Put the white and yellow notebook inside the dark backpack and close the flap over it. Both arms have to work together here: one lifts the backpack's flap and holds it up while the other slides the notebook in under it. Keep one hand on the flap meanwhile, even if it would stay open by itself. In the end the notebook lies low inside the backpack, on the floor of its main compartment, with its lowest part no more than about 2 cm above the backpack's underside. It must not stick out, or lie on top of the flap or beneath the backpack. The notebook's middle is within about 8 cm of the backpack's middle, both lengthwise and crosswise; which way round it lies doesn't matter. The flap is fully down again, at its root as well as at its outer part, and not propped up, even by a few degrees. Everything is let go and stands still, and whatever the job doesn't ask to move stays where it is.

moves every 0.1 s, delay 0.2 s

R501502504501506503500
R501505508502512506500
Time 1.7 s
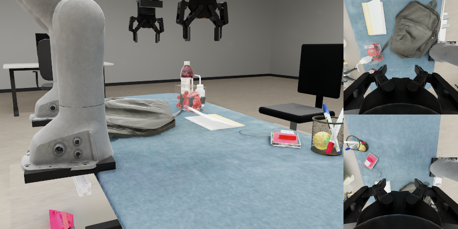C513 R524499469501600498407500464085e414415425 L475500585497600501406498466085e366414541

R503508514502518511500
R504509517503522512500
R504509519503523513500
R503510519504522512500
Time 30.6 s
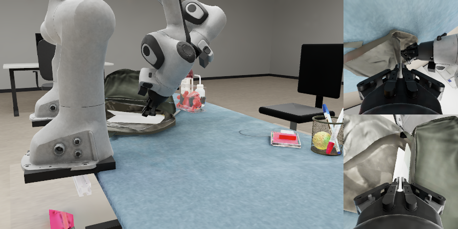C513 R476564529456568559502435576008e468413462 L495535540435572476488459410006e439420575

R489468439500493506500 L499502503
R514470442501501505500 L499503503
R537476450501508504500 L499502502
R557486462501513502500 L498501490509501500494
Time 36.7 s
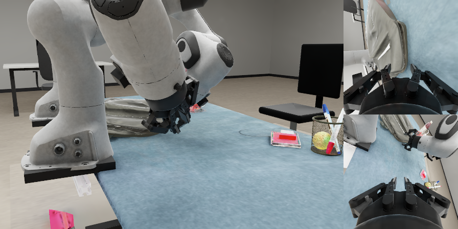C513 R505541404519564574568437537024e451408424 L488564498441568544554573458060e463443533

R494506524500486501500 L496501503
R490509535501482503500 L495499504e494493498
R491509534500482502500 L493499505e493492499
R488508529500482502500 L494497504
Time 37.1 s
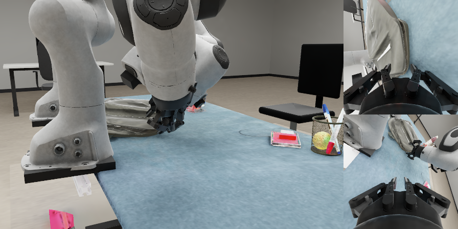C513 R503543414505564577562438548024e452408425 L486566499441568544554573458060e462442533

R486508529500482502500 L494496504
R485508529500482502500 L495496503
R483508528501483502500 L497496502
R481508526501483502500 L499493501497502502500
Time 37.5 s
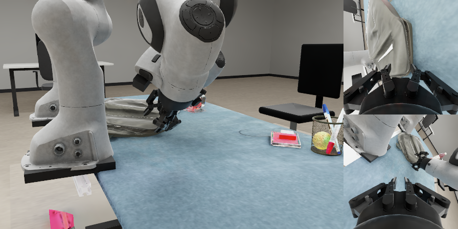C513 R498546429479563575547439564024e455408427 L484565501442568544554573458060e460439533

R480508526500482502500 L500490501495505504500
R482508522500484502500 L501486503493508506500
R484507520500487501500 L502485505492510507500
R487505512500491501500 L503484508490511508500
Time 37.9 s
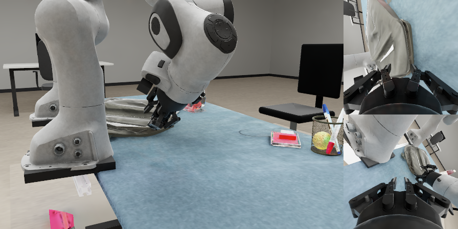C513 R490549440459561568531440573024e458408429 L484562502442569543549572451060e459437535

R490504509500493501500 L504484509490512508500
R496502504500496500500 L504484511490512508500
R499501502 L504485510490512508500
L504487509489512509489
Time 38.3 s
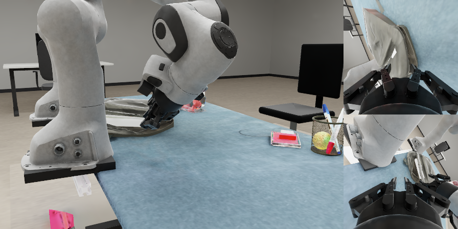C513 R485550445449560562522440577024e459408431 L486556505442569543531568434060e458434538

L505489509489512509489
L505490509490512508483
L505491509490512508491
L505491510490512508485
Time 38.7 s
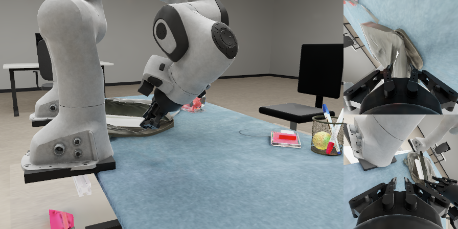C513 R485550445449560562522440577024e459408431 L488552508441568543510559420048e457432541

L504492510490512508491
L502495507494507505494
L501496506495506504491
L500497506494507504491
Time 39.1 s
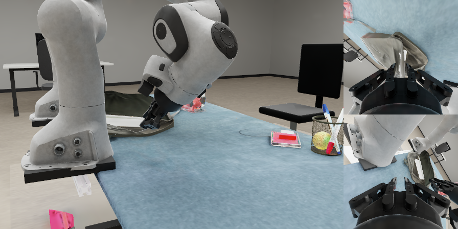C513 R485550445449560562521440577024e459408431 L490549512441568543490547413031e456431544

L501496508494507504494
L501496506496505503500
L500499499498502502478
L498501494500500501478
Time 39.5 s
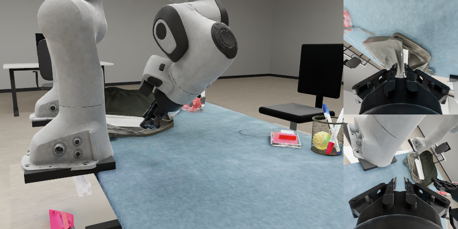C513 R485550445449560562521440577024e459408431 L491548515441568544480540410022e456430546

L498502494500500500478e500501494
L499500497500500500486e499500495
L500499500500500500494
L500499500500500500494
